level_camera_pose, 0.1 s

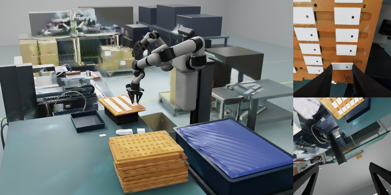R -93 442 2111, -70 65 -29, 1 -40 -92, 89. L -77 711 1859, -3 100 -5, 88 5 47, 33. Camera 846, 0 34 94, 100 0 0
R477611778430565471501460408089 L481678715497600495588505547033

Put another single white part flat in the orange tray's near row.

L481680714497600495588505546031
